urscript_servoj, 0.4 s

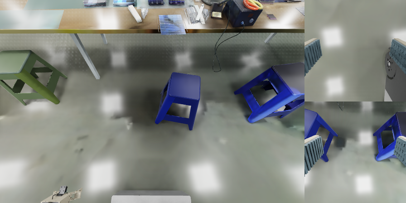R joints 85 31 87 80 -12 12 -54, 671 -667 172, 64 -2 -77, 8 -99 9, 76. L joints -83 -91 108 -99 25 41 -27, 293 431 -341, 24 0 -97, 1 -100 0, 76. Base. Head 0 62. Camera 382 0 542, 47 0 -88, 0 -100 1
servoj([1.4841, 0.5340, 1.5230, 1.4003, -0.2129, 0.2065, -0.9506]) # right
rq_move(0) # right
servoj([-1.4404, -1.5909, 1.8779, -1.7309, 0.4278, 0.7220, -0.4757]) # left
rq_move(0) # left
set_base([0.000, 0.000, 0.0000])
set_head([0.0001, 1.0798])

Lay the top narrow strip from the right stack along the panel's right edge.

servoj([1.3997, 0.8347, 1.5794, 1.3897, -0.2545, 0.3903, -0.6655]) # right
set_base([0.000, 0.000, 0.0011])
